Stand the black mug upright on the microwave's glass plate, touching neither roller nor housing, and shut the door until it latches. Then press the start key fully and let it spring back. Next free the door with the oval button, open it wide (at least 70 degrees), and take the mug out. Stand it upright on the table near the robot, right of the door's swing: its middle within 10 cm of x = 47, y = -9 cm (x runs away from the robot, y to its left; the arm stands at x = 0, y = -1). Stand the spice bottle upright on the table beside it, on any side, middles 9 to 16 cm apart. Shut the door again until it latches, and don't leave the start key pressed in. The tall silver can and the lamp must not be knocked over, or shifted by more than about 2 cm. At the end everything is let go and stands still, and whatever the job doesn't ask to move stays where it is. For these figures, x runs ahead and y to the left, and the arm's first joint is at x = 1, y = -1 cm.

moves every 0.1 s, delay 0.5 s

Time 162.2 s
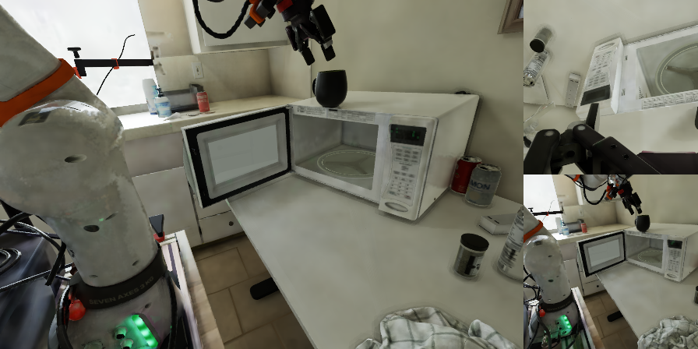C524 R535504423548588507473507596089e422439331

R515489549506505495500
R514491536504505497500
R512493520502504498500
R510494510500503499500
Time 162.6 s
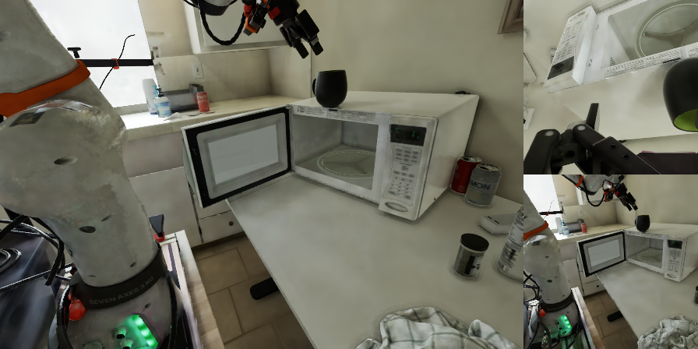C524 R536500446558581509479504598089e432438339

R508494504
R506494500
R505495500
R505496499
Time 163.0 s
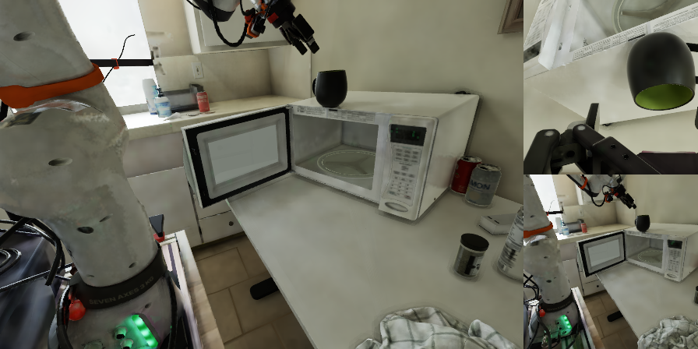C524 R538499456561578512481500598089e439438343

R504497500
R503498500
hold
hold
